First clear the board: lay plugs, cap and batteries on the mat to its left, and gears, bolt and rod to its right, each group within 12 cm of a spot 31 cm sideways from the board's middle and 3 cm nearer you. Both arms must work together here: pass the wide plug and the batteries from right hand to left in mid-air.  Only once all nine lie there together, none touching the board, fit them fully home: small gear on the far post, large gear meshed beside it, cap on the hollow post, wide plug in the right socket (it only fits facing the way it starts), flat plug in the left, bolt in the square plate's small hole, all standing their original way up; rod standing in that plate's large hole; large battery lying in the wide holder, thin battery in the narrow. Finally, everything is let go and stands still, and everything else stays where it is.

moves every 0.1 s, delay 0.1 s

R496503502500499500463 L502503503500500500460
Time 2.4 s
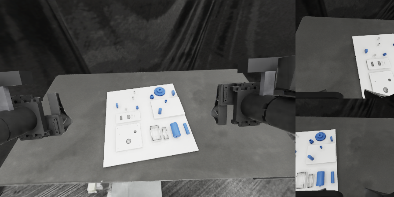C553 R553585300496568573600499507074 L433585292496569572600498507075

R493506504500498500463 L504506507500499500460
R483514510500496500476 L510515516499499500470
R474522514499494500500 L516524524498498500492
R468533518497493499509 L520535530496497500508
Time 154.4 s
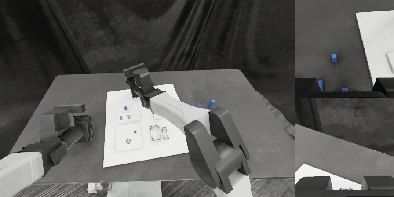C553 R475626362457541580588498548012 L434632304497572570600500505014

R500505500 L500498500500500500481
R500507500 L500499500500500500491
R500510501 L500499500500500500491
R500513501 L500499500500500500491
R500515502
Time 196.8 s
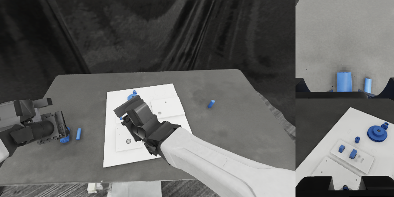C553 R481627303454569556576498565010 L408629300483582554595500531050

R500506500498500499491 L496514508
R500507500 L496515509
R500506500 L496513507
R500504500 L497510506
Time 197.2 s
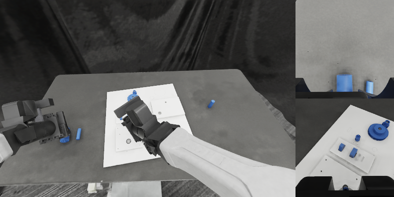C553 R481629303455570555576498565009 L408631301483583554595500531050

R500502501 L497507506
R500503500 L497507505
R500503501 L498507505
R500503500 L498508504
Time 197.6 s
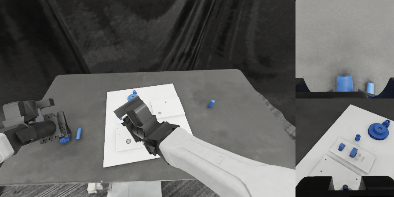C553 R481629303455570555576498565009 L408631301483582554595500531050

R500502500 L498506504
R500502500 L498503503
R500502500 L498499503
R500502500 L498497503
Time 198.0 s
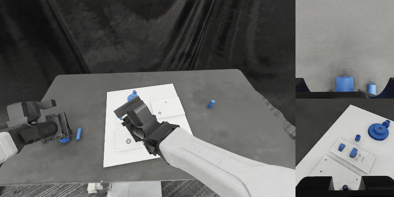C553 R481629303455570555576498565009 L408634302483583553595500531050

R501502500 L498498502
R501502500 L499498502
R501502500 L499498502
R501502500 L499498502
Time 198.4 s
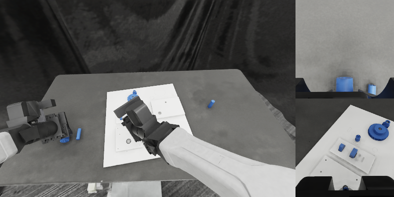C553 R481629304455570555576498565009 L408633302483583554595499531050

R501502499
R502500499
R502496498
R502496498
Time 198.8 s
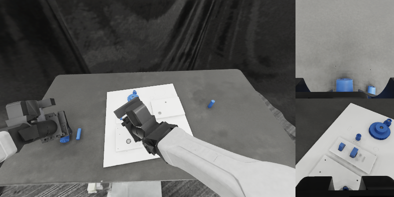C553 R480630304455570555576498565009 L407633303483582554595499531050

R501496498
R501496498
R501497499 L500500499500500500460
R501498499 L500498500500500500460
R501499500 L500498500500500500464
R500501500 L500499500500500500471
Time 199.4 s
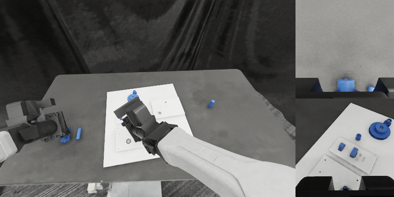C553 R480630304455570555576498565009 L407633303483582554595499531030

R500502500 L500499500500500500471
R499504501 L500499499500500500471
R500504501
R499503501
R499503500
R499503500
R499503501
R500504501
R499503501
R499503501
R499503500
R499503501
R500503501
R500502501
hold
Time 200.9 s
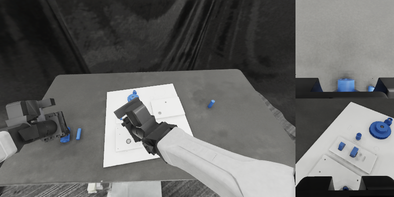C553 R480631304455571555576498565009 L407633303483582554595499532030

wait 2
R499496500501500501528 L501496500
R499492500501500501528 L501494500
R500482501501500501525 L501484500
R501471501 L501474500
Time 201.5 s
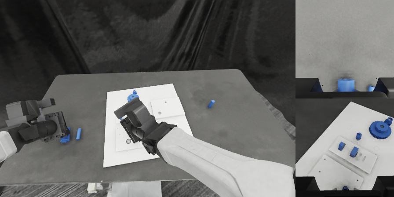C553 R481631303456571554576498565039 L407633302483583553595499532030

R507458504501502501500 L505461501
R512447507503504502500 L510451501
R525446510504507503500 L522454500500501500490
R537449513504510503500 L533462497
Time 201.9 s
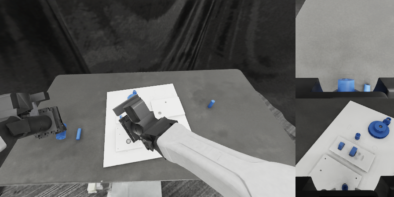C553 R483625304458573553577498564037 L408620304482581555595499532030

R534460512504509503500 L534477494497502499490
R536471512503510503500 L538489491495502498490
R538479511503510502500 L537493491495500499490
R544483511503512502500 L542492494497500499490
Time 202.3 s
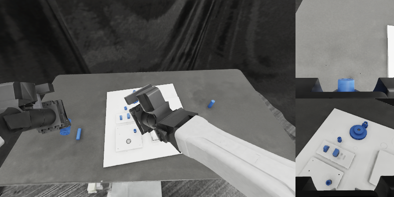C553 R495619310463572559584498555037 L421616303485584552596499528030

R535485506503509502500 L533490498
R535487506503509502500 L532489499500500500490
R537488507503510502500 L533489499
R544488510504512502500 L540490500500499500490
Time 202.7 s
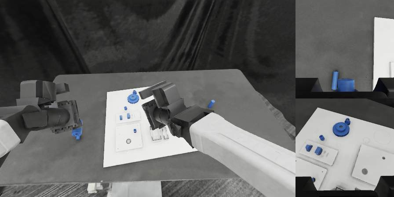C553 R504620312469573561588498548037 L430615303486585551596499527030

R536486509504510502500 L535492499
R534484510505510503500 L534492499500500500490
R534483511506510503500 L533494499
R541484512506511502500 L540496499499499500490
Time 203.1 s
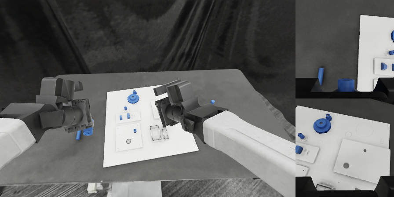C553 R516621315476574562592498539037 L442613303488585551597499525030

R534484511506510502500 L534498500
R533483512507509502500 L534501500498500499490
R534484512507509502500 L533506499496499500490
R541484514507511502500 L540508498495500501490
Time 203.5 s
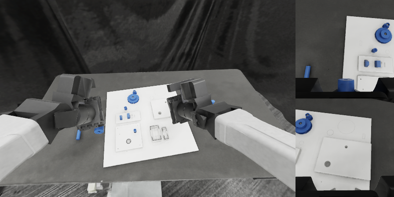C553 R527622318483575564596498529037 L453611304490584553597497523030

R534482513508509502500 L534508498496500501490
R533483514508509502500 L535507497496500501490
R533484515508509501500 L534506498496499501490
R540485517508510501500 L541506499496500501490
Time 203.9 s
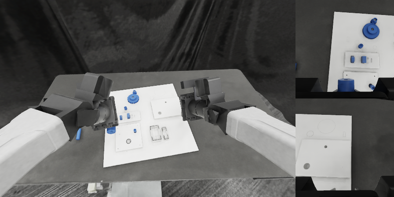C553 R539623321490575565598498518037 L465611304491586551598497522030

R533485516508509501500 L534507498496500501490
R533486518508509501500 L534508496496500501490
R533488520508509500500 L533508496496499501490
R540489523508510500500 L539507498496500501490
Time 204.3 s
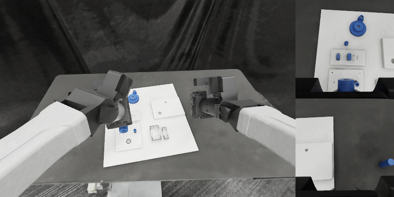C553 R550623323496575566600498508037 L477610304493586550598496520030

R534489522508508500500 L534508496496501501490
R532488523508508500500 L534509496496501501490
R529487523509507500500 L534510496496500502490
R533487525509508499500 L541510497496500502490
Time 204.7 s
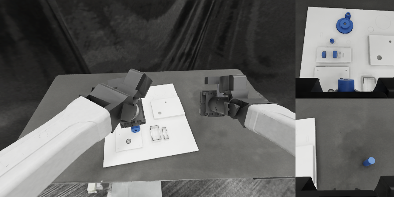C553 R560624326503575566600498499037 L489610304495587549598495518030

R535488524508509499500 L544515495496501502490
R532489523508508499500 L538518494495501502490
R525488521508506499500 L528520494495500502490
R516487517508504499500 L519523496496499503490
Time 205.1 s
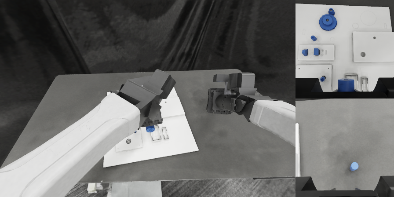C553 R569626329508575566600498491037 L502612304498588548599494515030

R510486516508502499500 L513523496497499503490
R506484515508501499500 L511522496498500502490
R506484515508501499500 L511520497
R506485515508501499500 L509520499
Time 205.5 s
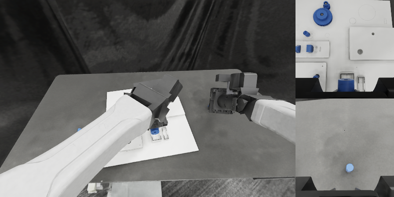C553 R570626330509575566599498490037 L505615304497589546599495516030

R505485515508501499500 L508523499
R505487513507501499500 L507525500
R504490509505501499500 L506527499
R503495504 L505527498498501503490
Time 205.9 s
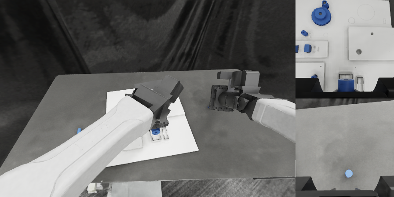C553 R571623333509571570599498489037 L505616304497588547599495516030

R501498500 L505524498498501503490
L505521498
R500500498 L505519498
R500500498 L505517498
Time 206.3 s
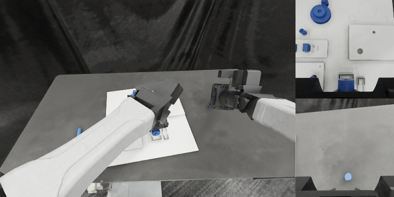C553 R572622334510570571599498489037 L505618304496589546599496516030

R500500498 L505517498
R500500498 L504516497
R500500498 L502512498
L500505500
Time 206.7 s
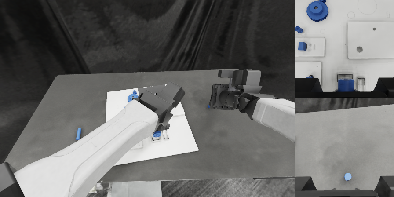C553 R572622334510570571599497489037 L507623303495589544599498515030

R500500498
R500500498 L500498501
L499498500
R499500498 L499498500
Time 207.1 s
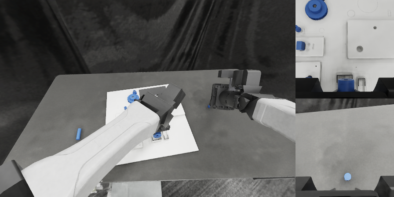C553 R572622334510570571599497488037 L507623303495589545599498515030

L499498500
L499498500
L499498500
hold
L499498500
L499498500
R500502500
R501504502 L499499500
R503508507 L499501501
R505512511 L499503501
R505512511 L499503501
R505514514 L500504500499500500490
R506514515 L500504501
R506512517 L501505501
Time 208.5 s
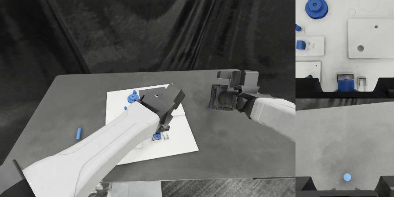C553 R573626335510572569599497488037 L507624303495589545599498515030

R506511518 L501506501499500501490
R505507516 L501506501
R504507517 L501507501
R504507517503500500500 L501508501
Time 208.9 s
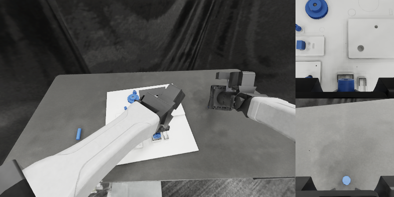C553 R573628336510572569599497488037 L507624303495589545599498515030

R505509518 L500509501
R504508516 L500509501
R504507514 L500509501
R504504513 L501509501
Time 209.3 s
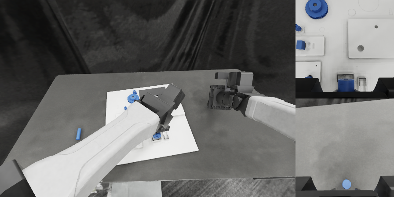C553 R573629338510572569599497488037 L507624303495589545599498515030

R504503513503500500500 L501509501
R504503512 L500509501
R504504512 L500506501
R503504509 L500502501
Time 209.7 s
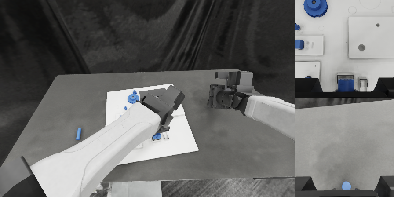C553 R574629339511571569599497487037 L507626303494590544599499515030

R501502506
R500500503
R499498502
hold
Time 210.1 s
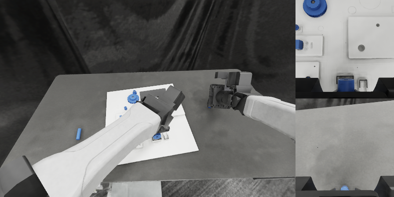C553 R574630341511570570599497487037 L507626303494590544599499515030

hold
hold
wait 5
R500499500500500500463
R500498500500500500463 L500500501
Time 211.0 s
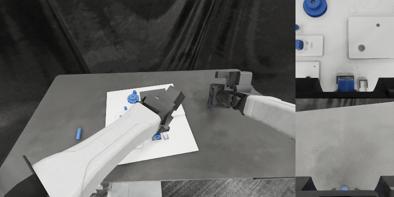C553 R575630341511570571599497487018 L507626303494590544599499515030

R500498500500500500477 L500500502
R500498500500500500488 L499500503
R500498500500500500488 L499500504
R500499500500500500488 L499501505
